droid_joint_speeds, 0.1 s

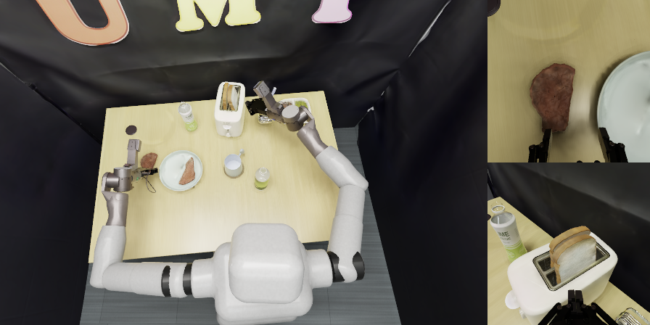R joints 71 25 -70 -61 59 28 16, 688 -22 220, 62 63 -47, 72 -70 0, 0. L joints -12 64 10 -93 -59 67 -7, 469 456 71, 45 -8 -89, -14 -99 2, 60. Camera 29 38 1234, 35 -2 -94, -8 -100 -1

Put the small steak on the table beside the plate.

[0.00, 0.00, 0.00, 0.00, 0.00, 0.00, 0.00, 1.00, -0.42, 0.00, 0.64, -0.52, -1.81, 0.04, 1.89, 0.07]
